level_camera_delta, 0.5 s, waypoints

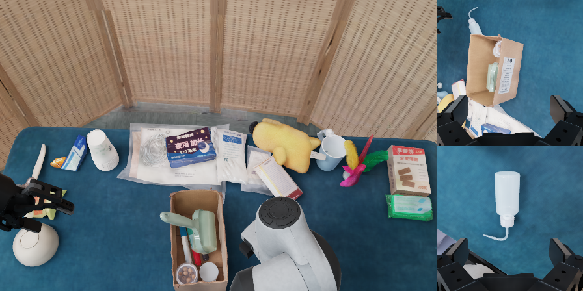R 165 938 171, 16 97 -18, 75 0 67, 85. L -301 730 254, 56 83 -4, -82 54 -21, 85. Camera 1126, 2 87 50, 100 -2 0

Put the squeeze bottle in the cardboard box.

R500550490500500500499 L500500499500500501501
